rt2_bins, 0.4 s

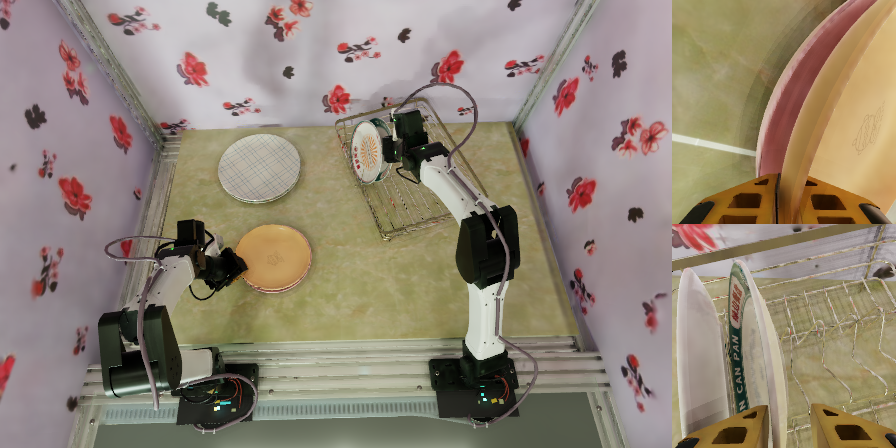R 564 -153 161, 73 9 -68, 9 -99 -4, 19. L 256 256 48, 25 -41 -87, 47 -74 48, 6. Camera -109 6 982, 47 0 -88, -2 -100 -2

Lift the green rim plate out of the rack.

0 128 127 128 128 128 128 210 130 126 129 124 125 127 255
